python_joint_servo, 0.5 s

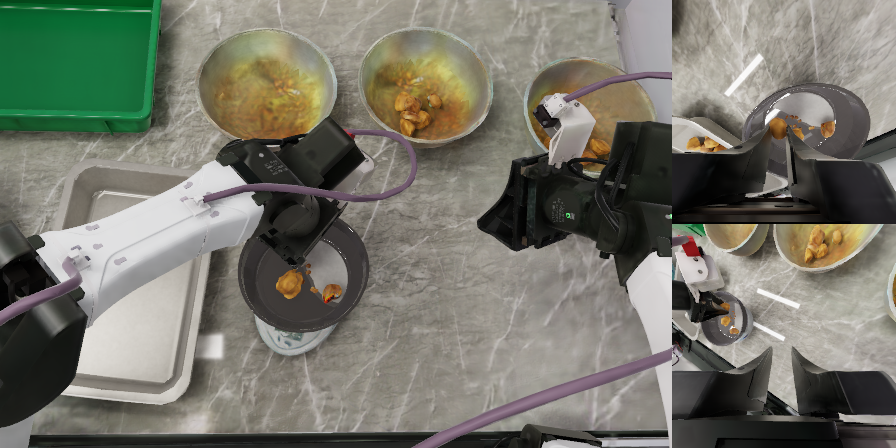R joints -9 71 55 -41 -34 -14, 292 -260 161, 54 49 -69, 39 -87 -32, 30. L joints -49 118 93 -48 -1 -7, 282 -20 63, 20 -21 -96, -66 -75 2, 20. Camera 3 -10 848, 37 -8 -93, -2 -100 8
right.servo_j([-0.153, 1.244, 0.967, -0.712, -0.597, -0.248])
right.gripper.move(0.030)
left.servo_j([-0.861, 2.059, 1.626, -0.841, -0.015, -0.128])
left.gripper.move(0.020)

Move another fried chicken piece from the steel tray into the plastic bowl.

left.servo_j([-0.864, 2.058, 1.632, -0.855, -0.009, -0.126])
